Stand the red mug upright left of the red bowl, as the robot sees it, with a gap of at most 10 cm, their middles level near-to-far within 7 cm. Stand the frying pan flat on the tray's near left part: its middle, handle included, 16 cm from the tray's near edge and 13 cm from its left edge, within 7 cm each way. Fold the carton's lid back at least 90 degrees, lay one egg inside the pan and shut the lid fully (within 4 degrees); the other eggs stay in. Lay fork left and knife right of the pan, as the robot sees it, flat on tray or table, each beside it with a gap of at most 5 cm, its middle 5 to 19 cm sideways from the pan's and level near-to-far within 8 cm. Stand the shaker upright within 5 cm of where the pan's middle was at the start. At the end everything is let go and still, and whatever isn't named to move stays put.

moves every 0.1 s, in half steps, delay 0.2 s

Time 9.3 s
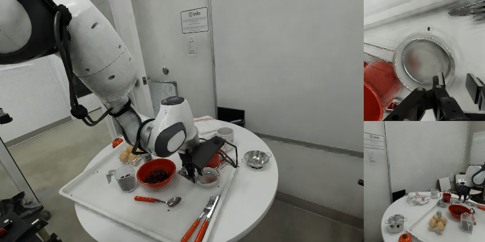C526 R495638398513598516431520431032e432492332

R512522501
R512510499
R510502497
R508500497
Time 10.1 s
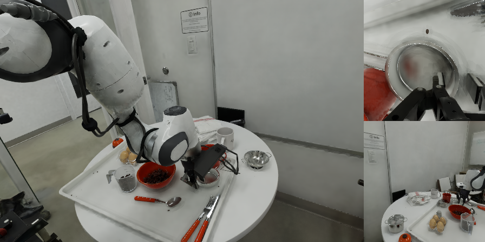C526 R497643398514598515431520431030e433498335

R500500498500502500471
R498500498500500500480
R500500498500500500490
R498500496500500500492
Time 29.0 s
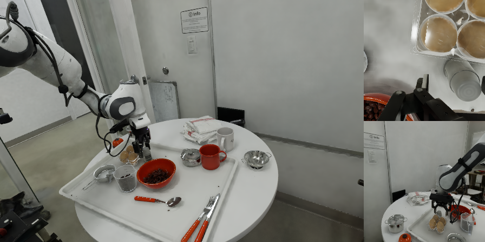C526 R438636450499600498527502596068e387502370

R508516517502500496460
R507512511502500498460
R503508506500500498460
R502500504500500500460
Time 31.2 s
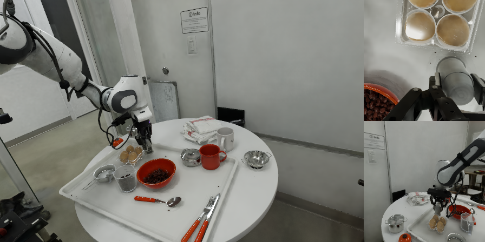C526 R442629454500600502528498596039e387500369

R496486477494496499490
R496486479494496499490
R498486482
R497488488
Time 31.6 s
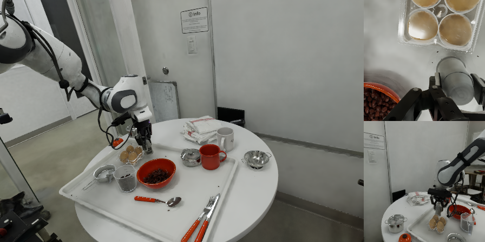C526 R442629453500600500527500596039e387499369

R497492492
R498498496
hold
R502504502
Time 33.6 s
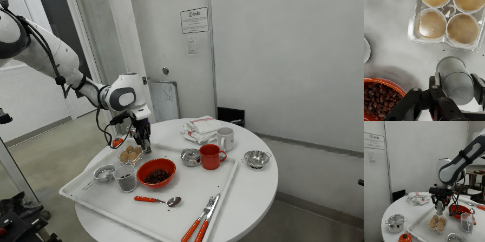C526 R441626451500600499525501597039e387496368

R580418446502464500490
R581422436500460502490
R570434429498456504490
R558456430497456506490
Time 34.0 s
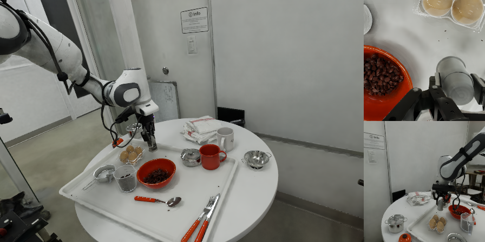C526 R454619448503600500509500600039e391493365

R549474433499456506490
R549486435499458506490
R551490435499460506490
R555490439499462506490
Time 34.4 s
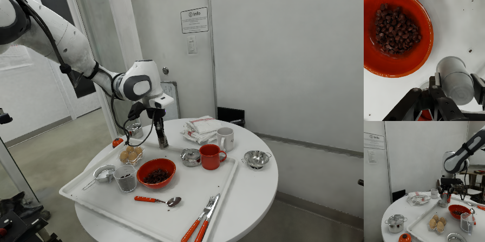C526 R468615438503600499484501599039e398489361

R557488442501462506490
R558486444501462506490
R558484446502462504490
R562484448502462504490
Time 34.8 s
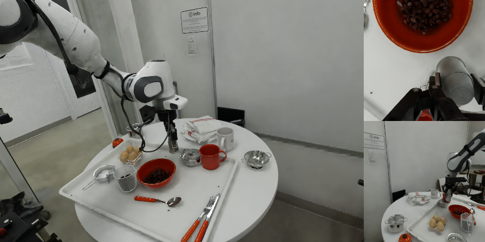C526 R478615429502600499467502594039e404489357

R562486450502462504490
R563486452502464504490
R565488455502464504490
R567490455502462504490
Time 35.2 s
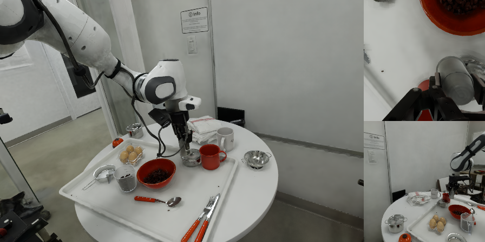C526 R491614420502600499448502585039e412489353

R565494459502464504490
R565506461502464504490
R564516463500464504490
R545546477500474504490
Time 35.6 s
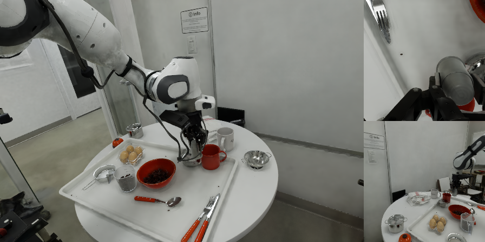C526 R501613412502600500435501576039e417491349

R527574493500484502490
R510588505502492502490
R504572515
R506562519
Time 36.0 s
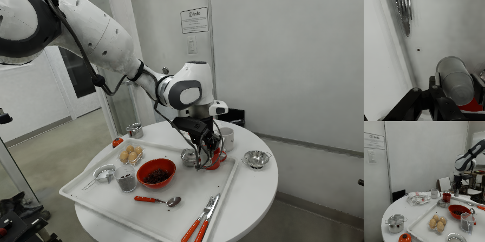C526 R506622407499600498427501568039e422496348

R510550517
R510544515
R510538515
R510534515
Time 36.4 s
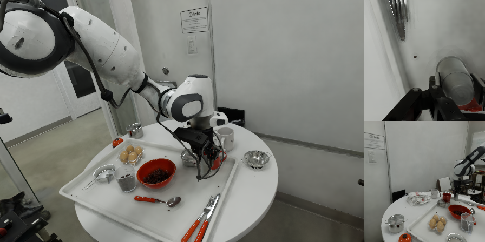C526 R506629407499600497427501568039e424502349

R510528515
R508524515
R508522515
R509520513
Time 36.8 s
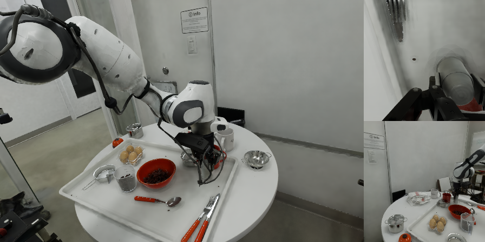C526 R506634408499600497426501568039e425506350

R509522513
R507518513
R507514513
R506508515
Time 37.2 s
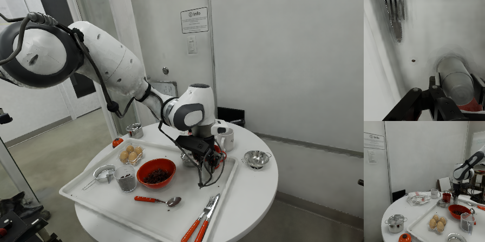C526 R506637407499600497426501568039e425507350

R506504515
R506502515
R507502513506500499528
R505502509504500498528
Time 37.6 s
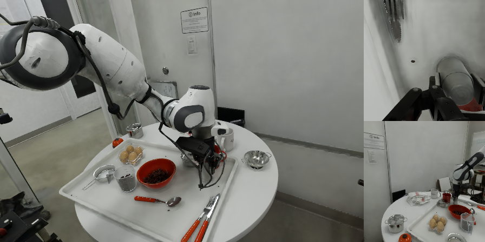C526 R506637408499600498426501568039e426508350

R504502504502500498528
R502502502500500500522
R500502502500500500513
hold
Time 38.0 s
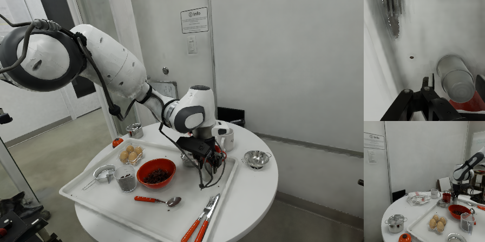C526 R507638409500600500427500568064e426509349

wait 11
R498474498
R498448498
R495422489
R486402476
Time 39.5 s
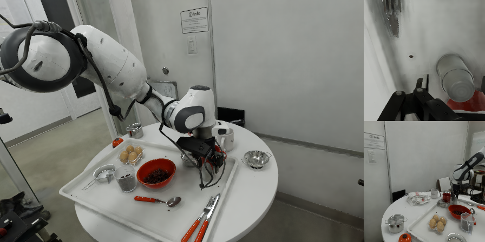C526 R508636410501600501426500568068e426507349

R468410444
R451426414495500506500
R441444395495498506500
R438460387496496504500
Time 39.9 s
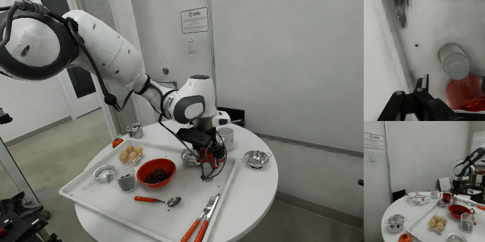C526 R508626408502600501427500568068e425500347

R438472385
R436478385
R436484385500496500460
R436488385500494500460
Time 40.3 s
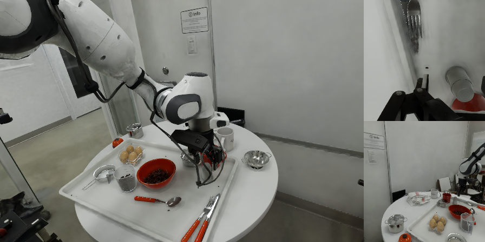C526 R502624393500600500426500567067e423488342

R438490387500494500461
R437492391500496500471
R437494395502496500480
R437494397502496500490
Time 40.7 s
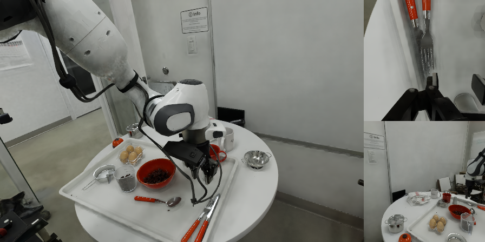C526 R498625380500600499425501566036e422482337

R440494401
R443492411
R448488426
R452486439
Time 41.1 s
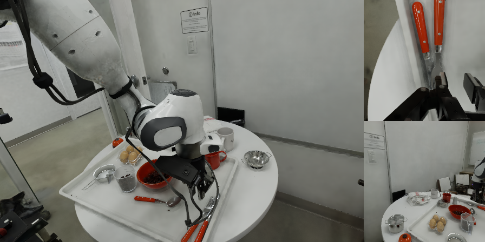C526 R492628366500600498423501564026e421478333

R459486449
R466484464504498500500
R469484469
R471484473
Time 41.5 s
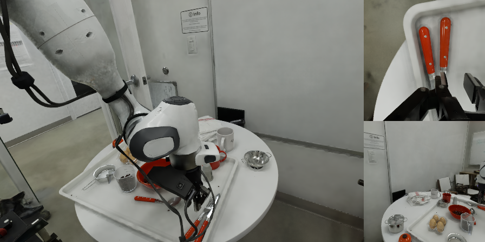C526 R489628358500600498423501564026e421475330

R473486473
R475486473
R475486473
R475486473
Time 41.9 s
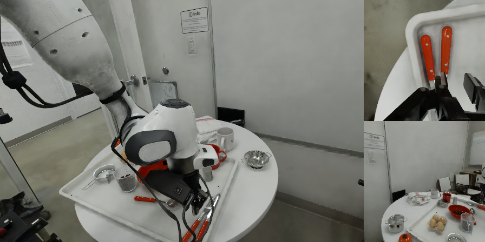C526 R487629356500600499422501563026e421474328

R476486475
R478486482
R479484486
R481484490
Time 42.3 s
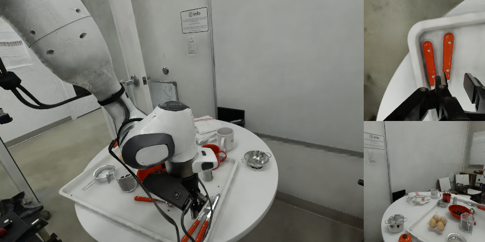C526 R486629353500600499422501563026e421474328

R481484490
R485484492
R488488495
R494492497
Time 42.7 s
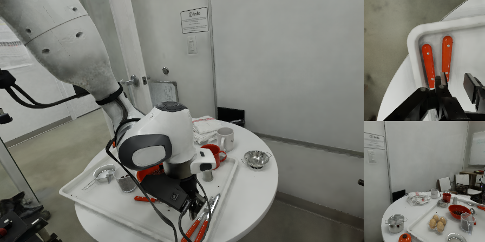C526 R485628352500600500423500563026e420472327

hold
hold
R502506500
R504506500
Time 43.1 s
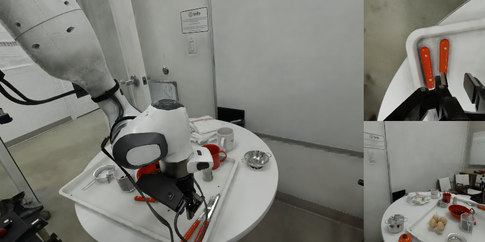C526 R484626352500600500423500563026e419471326

R504506500
R504506500
R504506502
R504506502
R504506502
R504506500
R504506500
R504504500
R504502502
R504500502
hold
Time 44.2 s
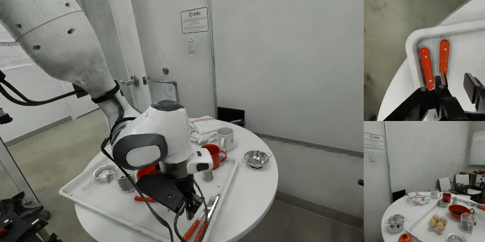C526 R484627352500600500423500563026e419471326

hold
hold
hold
hold
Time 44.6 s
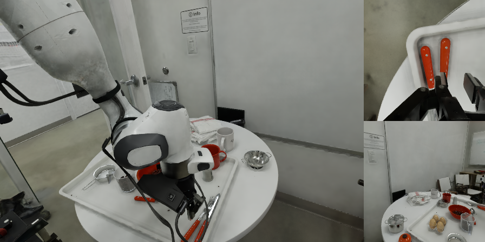C526 R484627352500600500423500563026e420473327

R500526500
R500552500
R502572500
R504586500
R506576501
R508560503
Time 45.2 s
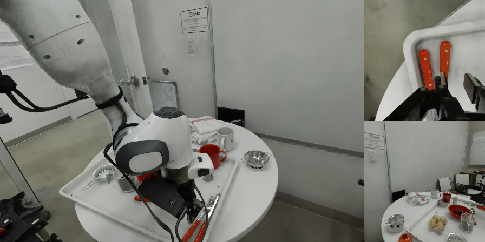C526 R483634352500600500423500564026e423476328

R510540503
R510524505
R508518505
R506514505
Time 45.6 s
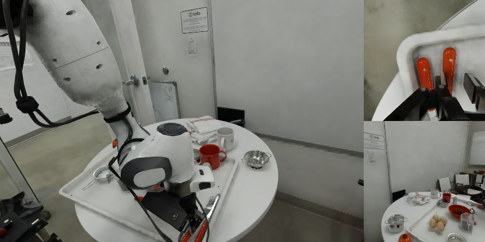C526 R484643352499600499423500564026e427483330

R504510502
R504506502
R504504502
R504500502
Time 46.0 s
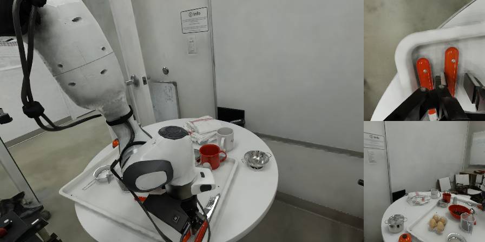C526 R484644352499600499423500564026e428484330

hold
hold
R502500500500500500473
R502500500500500500473
R500500500500500500476
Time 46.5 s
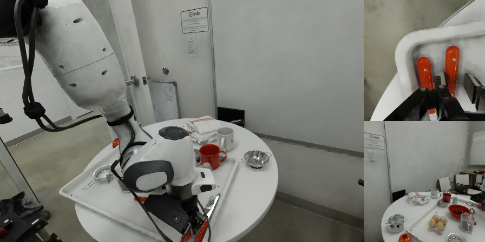C526 R484644352500600500423500564019e429484330

R500500500500500500485
R500500500500500500485
R500500500500500500485
hold
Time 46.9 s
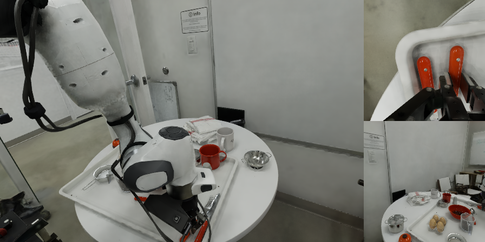C526 R484644352500600500423500564015e428484330

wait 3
R500476500
R500450500
R498434500
R494422497
R487434491
R479450486495500506490
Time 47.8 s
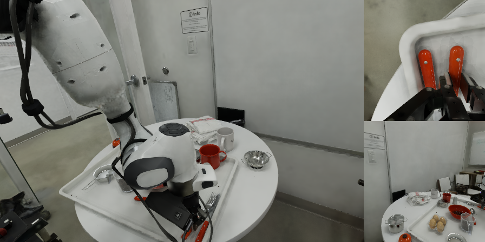C526 R487640354502600501423501564015e427482329

R478468484495500506490
R478478484495498506490
R478482484495498506490
R479482486496498504490
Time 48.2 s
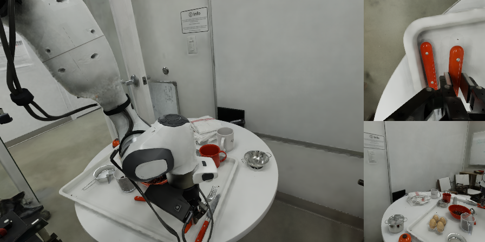C526 R487636354501600502423500564015e425479328

R483482488
R489484493
R492490495
R498496498
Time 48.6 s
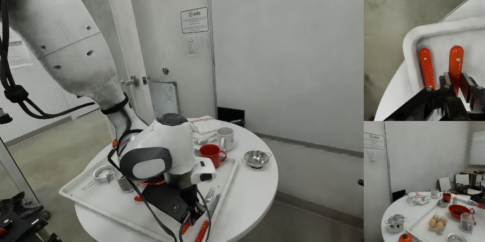C526 R485635352500600501423500563015e424477328

hold
R502504500
R504504500
R504504502
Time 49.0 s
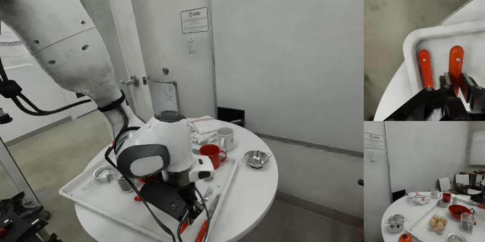C526 R484633352500600500422500562015e423476328

R504504502
R504504502
R504504502
R504504502
R504504502
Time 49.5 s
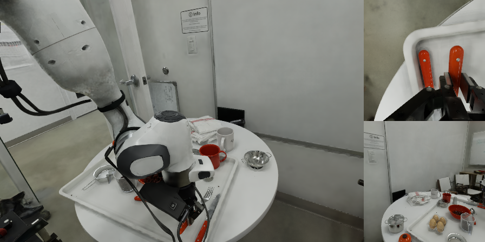C526 R484633352500600500422500563015e423476328

R504504502
R504504502
R504504502
R504504502
R502504502
R502504502
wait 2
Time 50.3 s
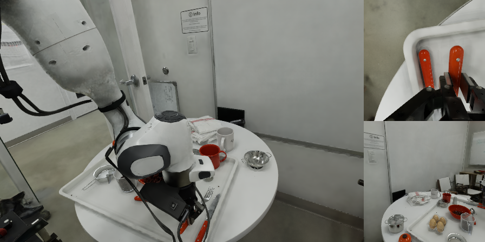C526 R484634352500600500422500563015e423476328

hold
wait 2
R478492514
R457486528500498500490
R433478541500496500490
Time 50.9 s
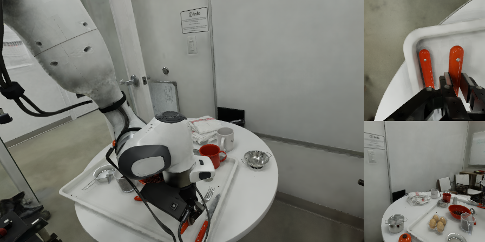C526 R484634353500600500422500563015e423476329

R417470545500494500490
R411460545
R411454543500494498490
R411452539502494496490
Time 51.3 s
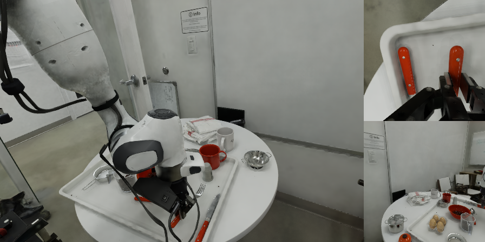C526 R474633362498600499421499561015e418474332

R412452535502494496490
R412452533502496496490
R412454533502496496490
R414454535502494496490
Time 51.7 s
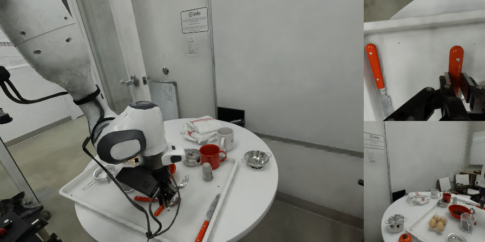C526 R463630369499600499419499559015e412470334

R414454535502494496490
R414456533502494496490
R416456533
R416458531500496498490
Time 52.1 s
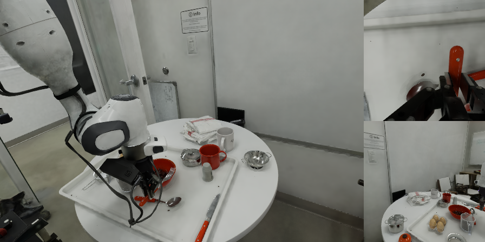C526 R450626377499600499417499556015e404466336

R418458532500496498490
R418460532500494498490
R416462529
R416464529500494500490
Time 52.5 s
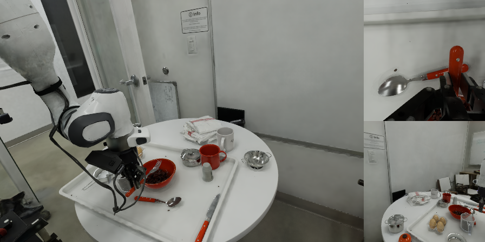C526 R438622385500600500416500554015e397463337

R417466527
R417468527500494500490
R414470529
R414470529498494502490
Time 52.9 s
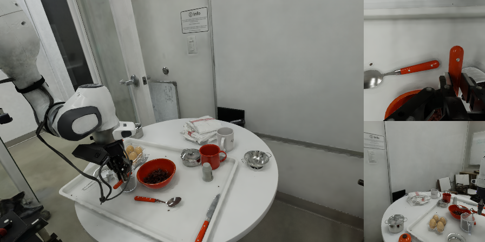C526 R426619393500600500414500551015e391461338

R414472529
R416474531498496502490
R418476535498496502490
R418478537498494502490
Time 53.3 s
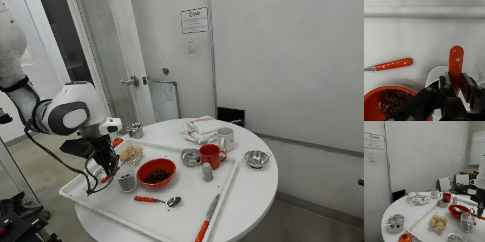C526 R413617400501600500413500549015e385460339

R417480541498494502490
R417482541
R417484543498494502490
R417486543498494502490
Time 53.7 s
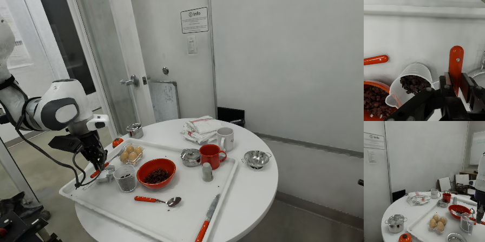C526 R399615408501600500411500546015e379460341

R419488544498494502490
R421492546
R421496546498494502490
R420498548496494500490
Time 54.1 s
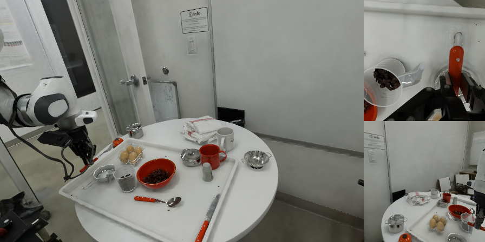C526 R388613414500600501410500543015e375460342

R425514546496494500490
R427528545496494500490
R448558533
R468582521
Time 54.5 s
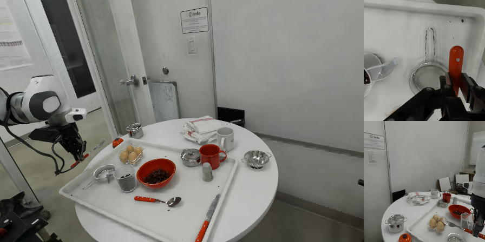C526 R375614423501600501408500540015e371464346

R485596512
R495602512
R497598512
R497586512
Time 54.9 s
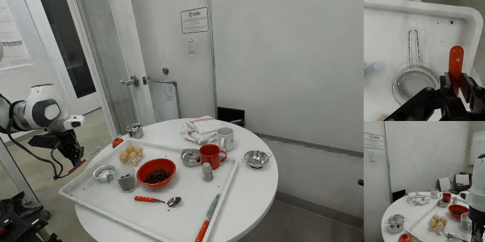C526 R372625423501600498408501539015e369470353

R497570512
R497548512
R497536512
R497530512
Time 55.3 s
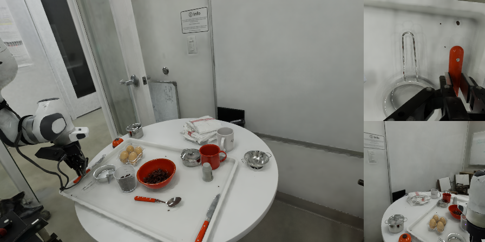C526 R372637423501600498408502539015e369478360

R497526510
R497524508
R497524506
R497522506
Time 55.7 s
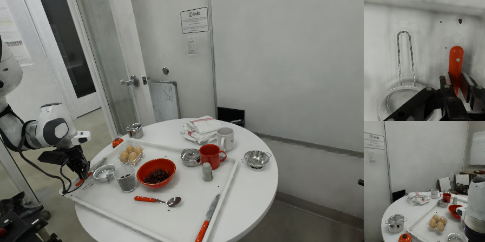C526 R372641424501600498408502539015e369481362

R495522506
R495518506
R497512506
R497508506
